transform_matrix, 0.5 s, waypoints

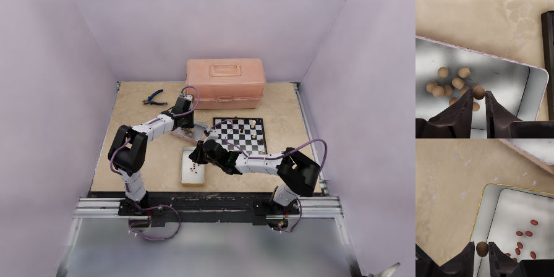R 216 74 99, 55 64 -54, 27 -75 -61, 14. L 410 91 70, 58 -24 -77, -17 -97 18, 14. Camera -161 12 962, 48 -1 -88, -1 -100 1
right matrix: 0.788 0.268 0.554 0.216 -0.193 -0.748 0.635 0.074 0.584 -0.608 -0.538 0.099; gripper: 0.014
left matrix: 0.794 -0.168 0.585 0.410 -0.026 -0.970 -0.243 0.091 0.608 0.178 -0.774 0.070; gripper: 0.014

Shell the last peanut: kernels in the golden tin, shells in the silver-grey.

right matrix: 0.316 0.816 0.484 0.216 0.326 -0.572 0.753 0.079 0.891 -0.080 -0.446 0.079; gripper: 0.011
left matrix: 0.777 -0.174 0.605 0.420 -0.029 -0.970 -0.242 0.092 0.629 0.171 -0.758 0.050; gripper: 0.011
